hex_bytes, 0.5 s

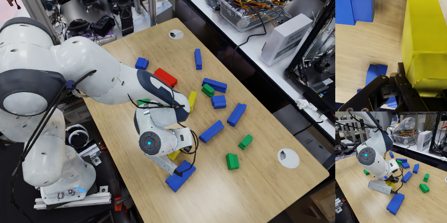R 62 914 429, 33 84 43, -79 0 61, 32. Camera 978, 0 85 53, 100 0 0

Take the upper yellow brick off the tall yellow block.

74D80983380AAA6803FEB
